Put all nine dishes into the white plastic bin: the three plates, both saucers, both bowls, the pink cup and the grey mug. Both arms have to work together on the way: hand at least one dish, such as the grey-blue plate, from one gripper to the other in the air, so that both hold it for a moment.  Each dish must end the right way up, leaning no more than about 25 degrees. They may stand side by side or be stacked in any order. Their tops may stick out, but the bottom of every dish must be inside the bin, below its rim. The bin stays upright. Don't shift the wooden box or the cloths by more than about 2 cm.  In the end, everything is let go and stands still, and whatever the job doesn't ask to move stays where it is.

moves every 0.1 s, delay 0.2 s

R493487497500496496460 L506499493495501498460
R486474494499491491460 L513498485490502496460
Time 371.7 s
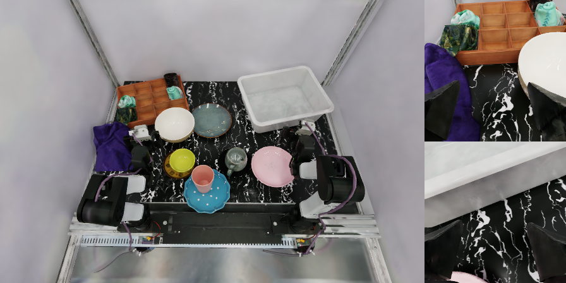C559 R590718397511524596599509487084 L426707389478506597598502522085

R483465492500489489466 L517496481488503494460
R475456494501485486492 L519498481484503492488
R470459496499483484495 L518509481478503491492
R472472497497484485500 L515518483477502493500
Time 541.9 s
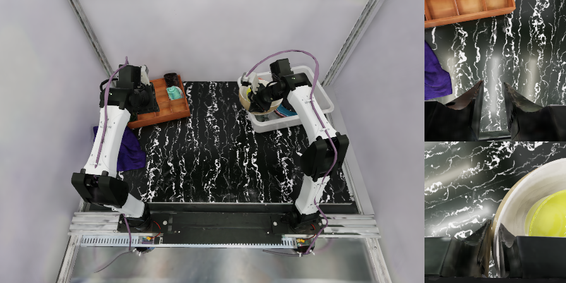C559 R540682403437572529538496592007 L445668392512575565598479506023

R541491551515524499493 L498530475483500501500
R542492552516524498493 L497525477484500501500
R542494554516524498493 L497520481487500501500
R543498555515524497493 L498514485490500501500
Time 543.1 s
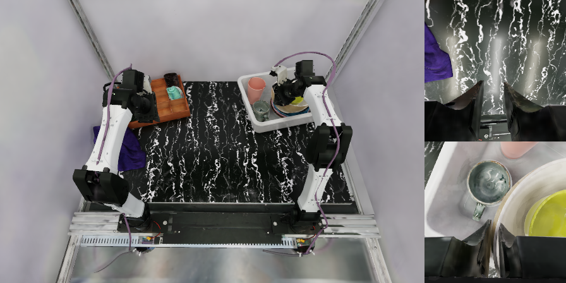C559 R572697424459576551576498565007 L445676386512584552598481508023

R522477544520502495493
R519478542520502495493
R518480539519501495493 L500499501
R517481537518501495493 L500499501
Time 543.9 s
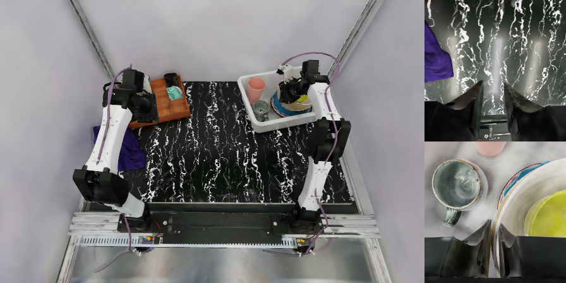C559 R581702432460575553578497562007 L444676386511585552598482508023

R516475535518502494493 L501498501
R515475534518502494493
R513474531518502494493
R511474529517502495493
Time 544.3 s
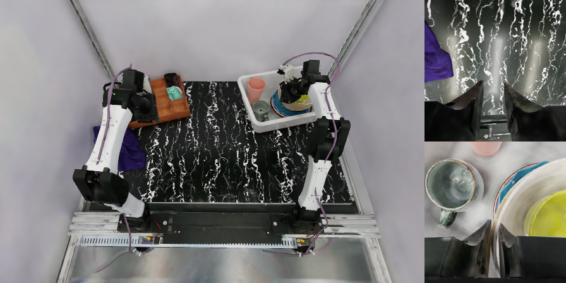C559 R582703434460575554578497562007 L444676386511585552598482509023

R511474528517501495493
R511475528517501495493
R510475528517501495493
R509477527516502495493
R508479523514502496493
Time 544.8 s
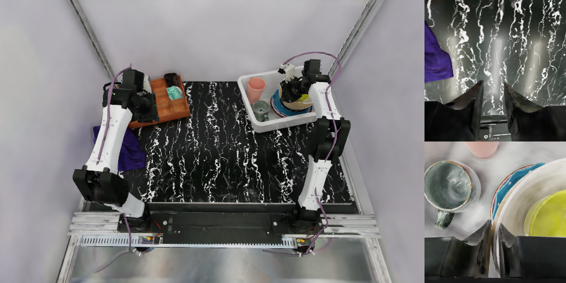C559 R583702435461574555578495562007 L444676386511584553598481509023

R506482520512502496493
R504484515510501497493
R503487512508501498493
R501489508506500499493
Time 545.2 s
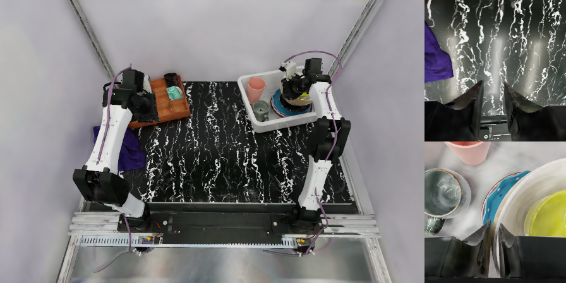C559 R584700439464570561579488560007 L444676386511584553598481509023

R500491505504500499493
R499493502
R499495500
R499496499
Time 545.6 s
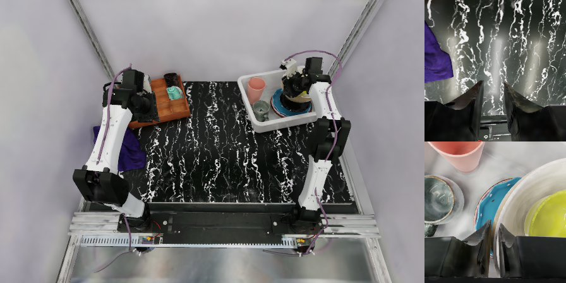C559 R585699441465568564579485559007 L444676386511584553598481509023

R499496499
R499496499
R499509497
R500523495500499500493
R500535493
R500542490
R500535491
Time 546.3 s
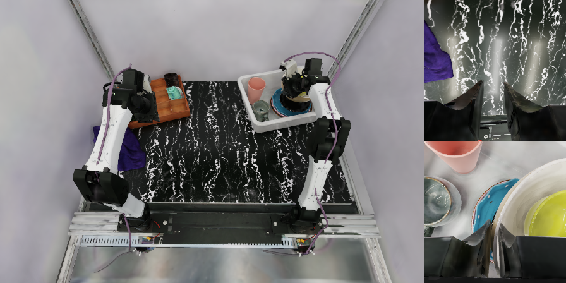C559 R585701442465567565579483559007 L444676386511584553598481509023

R500523495
R500513496
R499513493497501502494
R499512490495501502514
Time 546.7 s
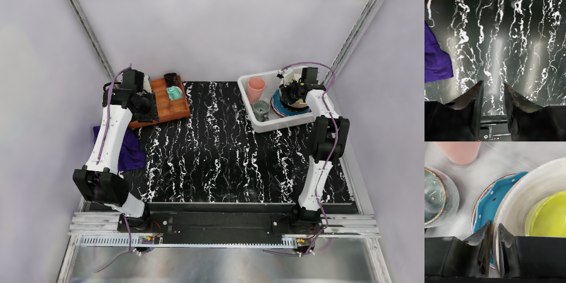C559 R585709441465567566578482560007 L444676386511584553598481509023

R499512489495501502513
R498513489494501503511
R497530481487502504500
R497548477481502505500
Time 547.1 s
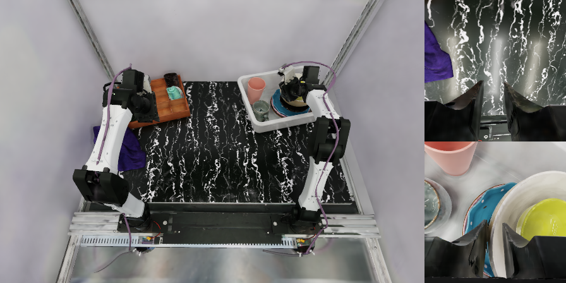C559 R586703445466560572576473558019 L444676386511584553598481509023

R498555477479502505500
R496542476480502505500
R495527476481502504500
R494509477484502503500
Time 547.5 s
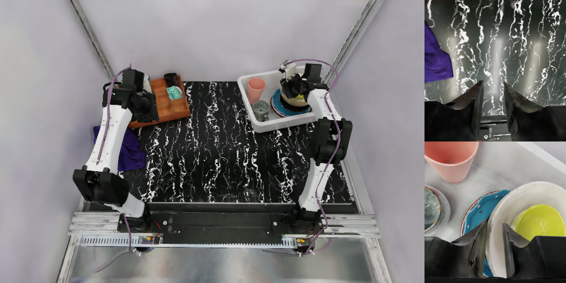C559 R585700445465558574576472558019 L444676386511584553598481509023

R493492479486502503500
R491477479489501503500
R490470476490501502500
R491466466489500502500
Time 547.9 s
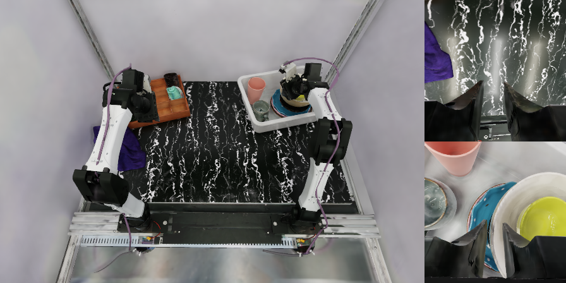C559 R585699443466562570578477558019 L444676386511584553598481509023

R492461457489500502500
R493464452490500502500
R495470453492500502500
R497481457493500502500
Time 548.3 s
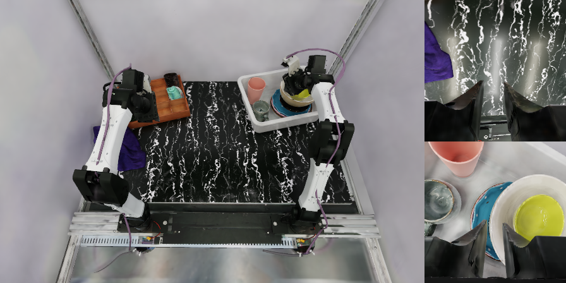C559 R585690439466564569578478558019 L444676386511584553598481509023

R497495462492499502500
R497508467489499502500
R498513471489499502500
R499512472490499503500
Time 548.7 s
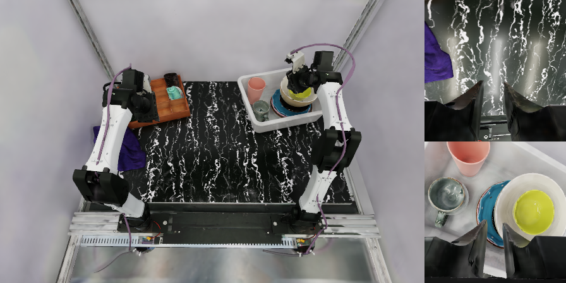C559 R585679432467562571578477558019 L444676386511584553598481509023

R499511471491499502500
R499506471492499502500
R498502473494498502500
R497501477494498502500
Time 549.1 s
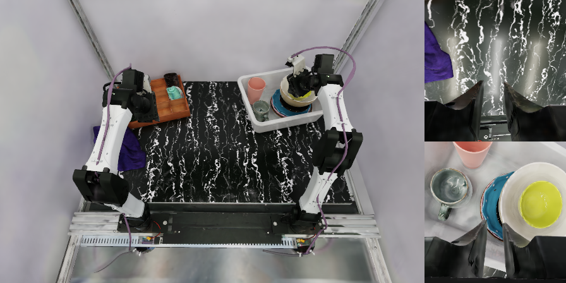C559 R586682429467565569579479558019 L444676386511584553598481509023

R496503480494498502500
R495504482494497502500
R494505483494497502500
R494505483494497502500
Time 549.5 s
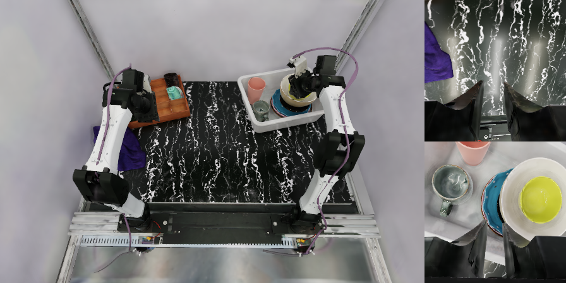C559 R586681427468565569580479557019 L444676386511584553598481509023

R494505483494497502500
R495504484494498502500
R496504486495498502500
R497504490496499502500
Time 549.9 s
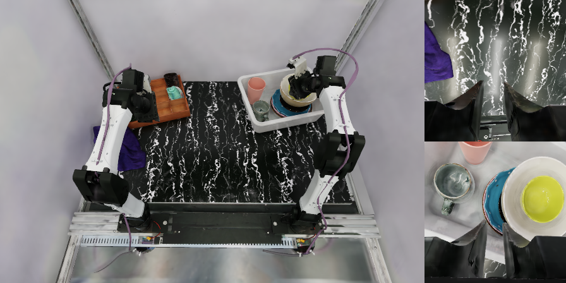C559 R586681425466566567579480558019 L444676386511584553598481509023

R498505494497499501500
R499504498
R500502500
hold
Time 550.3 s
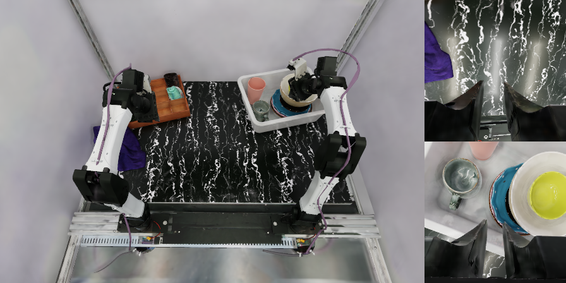C559 R585682422465567565578483560019 L444676386511584553598481509023

R500501502
R500501502
R500501502
R501501502
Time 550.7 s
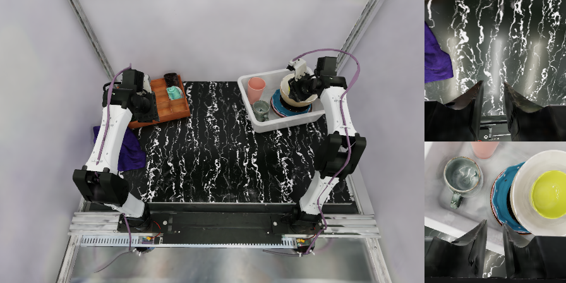C559 R585682422464568564578484560019 L444676386511584553598481509023

R501501502
R500501502
R500501502
R501500502
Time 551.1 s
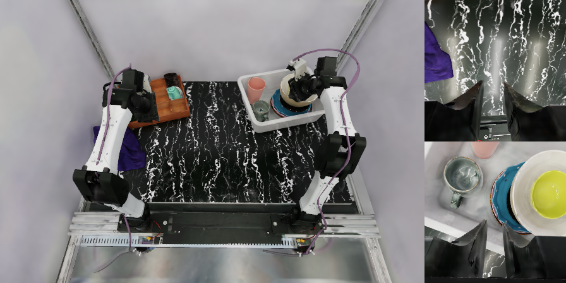C559 R585682422464568564578484560019 L444676386511584553598481509023

R501500502
hold
hold
hold
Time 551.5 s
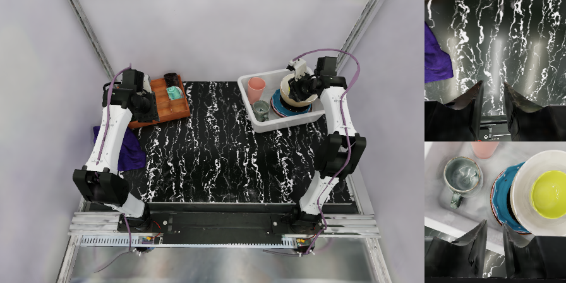C559 R585682422464568564578484560019 L444676386511584553598481509023

hold
hold
hold
hold
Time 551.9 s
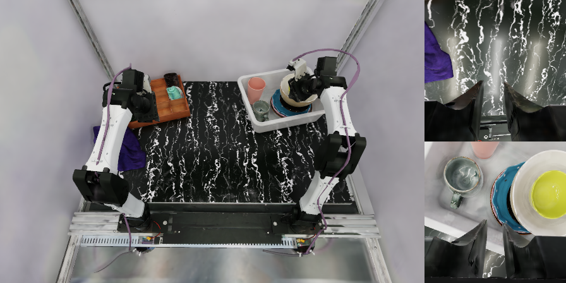C559 R585682422464568564578484560019 L444676386511584553598481509023

done
